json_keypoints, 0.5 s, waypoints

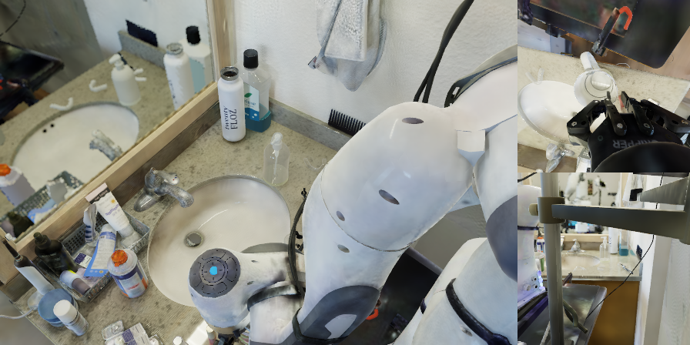R 289 184 98, 4 -11 -99, -36 93 -12, 30. Camera 56 347 942, 46 -44 -77, -69 -72 0
{"arm": {"points": [284.2, 197.5, 216.9, 298.3, 160.8, 100.7, 280.2, 207.5, 94.7]}}

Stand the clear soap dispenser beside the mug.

{"arm": {"points": [287.1, 194.3, 269.6, 300.8, 158.4, 153.2, 282.4, 204.4, 147.6]}}
